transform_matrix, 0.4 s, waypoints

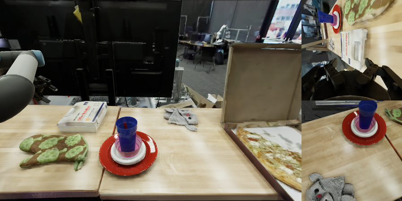R 501 509 158, 29 -74 -61, -22 57 -79, 85. Camera 2 -239 535, 84 29 -47, 35 -94 4
matrix: -0.931 -0.223 0.287 0.501 -0.364 0.572 -0.735 0.509 0.000 -0.789 -0.614 0.158; gripper: 0.085

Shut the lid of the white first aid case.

matrix: -0.933 -0.222 0.285 0.501 -0.361 0.583 -0.728 0.510 -0.004 -0.782 -0.624 0.159
